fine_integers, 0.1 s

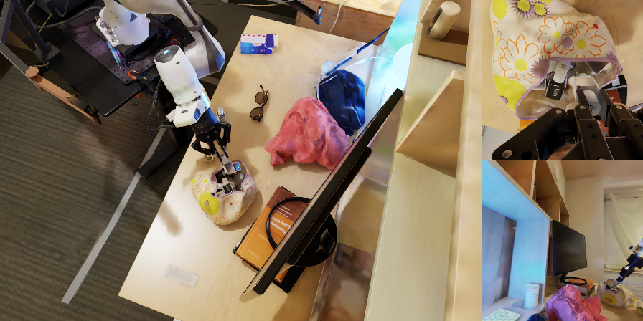R 675 -188 146, 57 -7 -82, 21 98 6, 17. Camera 1074 -530 1138, -31 33 -89, 74 67 -1
67518,-18847,14646,2879,25180,-6,1732

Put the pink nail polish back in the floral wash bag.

68879,-19424,14761,2462,24902,-138,765
